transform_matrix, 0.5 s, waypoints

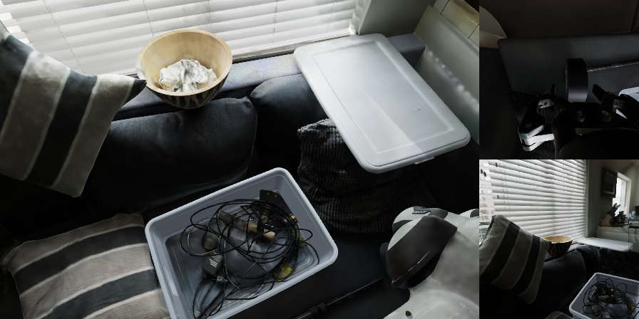R 210 -606 159, 0 -2 -100, 8 100 -2, 87. Camera 137 4 1179, 51 -16 -85, -31 -95 0
matrix: -0.997 0.080 0.001 0.210 0.079 0.997 -0.016 -0.606 -0.003 -0.016 -1.000 0.159; gripper: 0.087

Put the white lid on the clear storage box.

matrix: -0.814 0.442 0.376 0.264 0.547 0.802 0.241 -0.591 -0.195 0.402 -0.895 0.261
